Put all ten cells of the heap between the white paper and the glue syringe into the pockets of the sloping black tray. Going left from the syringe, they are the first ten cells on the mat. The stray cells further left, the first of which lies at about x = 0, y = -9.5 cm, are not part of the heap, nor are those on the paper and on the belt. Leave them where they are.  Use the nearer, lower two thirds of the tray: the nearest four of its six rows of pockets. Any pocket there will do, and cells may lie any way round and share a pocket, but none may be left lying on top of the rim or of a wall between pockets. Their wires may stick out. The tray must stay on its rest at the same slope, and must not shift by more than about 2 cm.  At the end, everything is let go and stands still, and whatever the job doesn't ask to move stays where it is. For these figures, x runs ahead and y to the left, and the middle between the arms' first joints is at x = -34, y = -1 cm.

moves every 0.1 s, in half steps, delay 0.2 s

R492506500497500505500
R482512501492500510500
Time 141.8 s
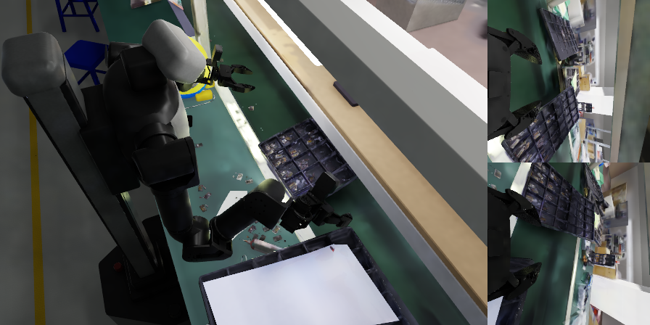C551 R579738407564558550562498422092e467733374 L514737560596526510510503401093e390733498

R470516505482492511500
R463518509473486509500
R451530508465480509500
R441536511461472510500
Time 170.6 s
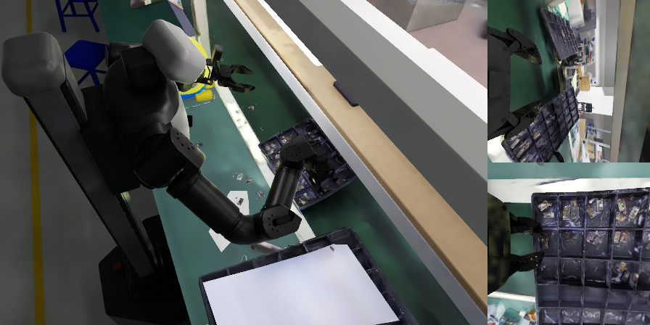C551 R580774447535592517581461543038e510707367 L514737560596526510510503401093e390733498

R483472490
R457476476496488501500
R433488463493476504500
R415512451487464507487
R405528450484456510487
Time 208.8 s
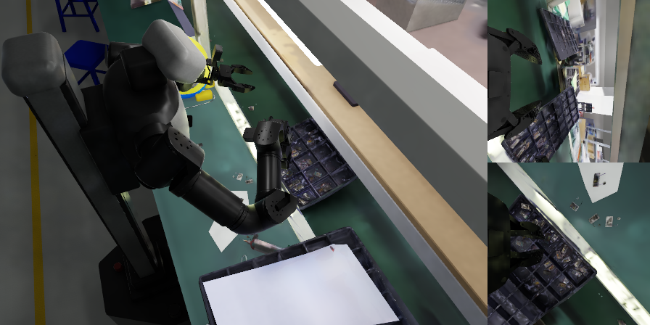C551 R543772470525595518521477595024e512707374 L514737560596526510510503401093e390733498

R466510406484446508500
R466512406482446509500
R466512408482444509500
R468514405482444509500
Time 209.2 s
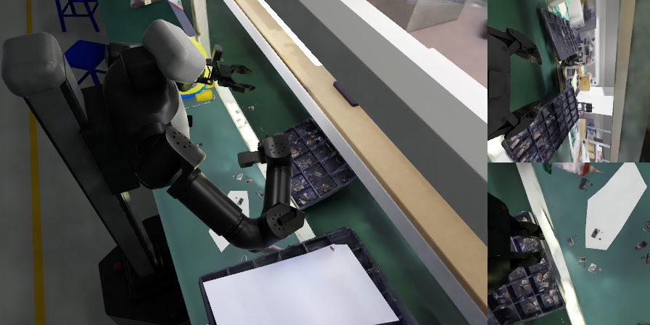C551 R533775451511598514483488598024e514698359 L514737560596526510510503401093e390733498

R469514405482444509500
R468514405482444509500
R466512408482446509500
R466514408484450508500
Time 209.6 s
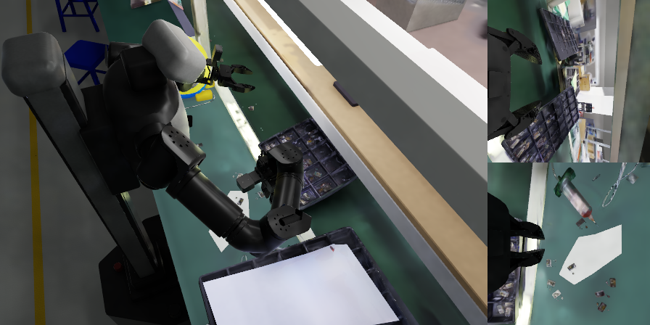C551 R524778431500600503443497582024e515692354 L514737560596526510510503401093e390733498

R464516408484452508500e493500489
R472522423485456508500e495508497
R476528440487462507500
R484528461489468505500
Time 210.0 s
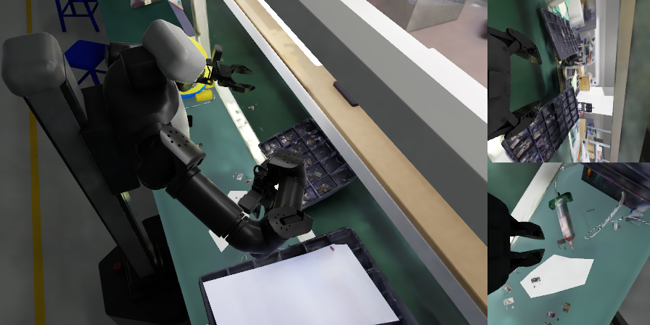C551 R516781412495599490416501554024e515690353 L514737560596526510510503401093e390733498

R485530475491472506500
R492524485495482503500
R496520493496492501500e509492510
R499510496e510486506
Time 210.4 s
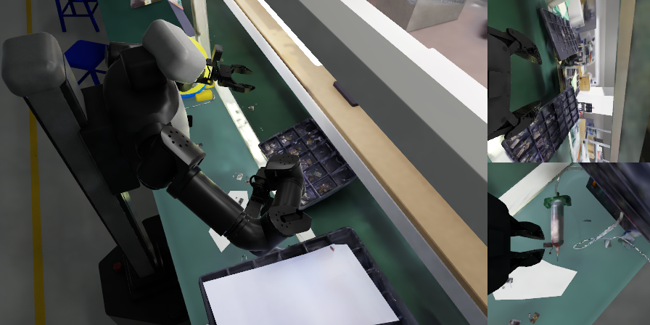C551 R513787404494598482406500534024e516692355 L514737560596526510510503401093e390733498

R506500499
hold
hold
hold
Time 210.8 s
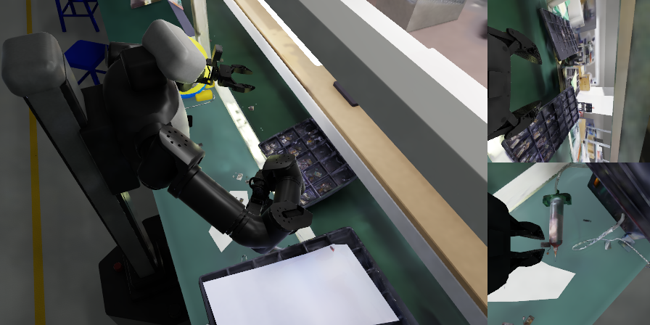C551 R512789404494598480405500532024e517692357 L514737560596526510510503401093e390733498

R500510498
R497522497502496500500
R495522497
R496514499e507490504
R499510502e512482507
R505506497
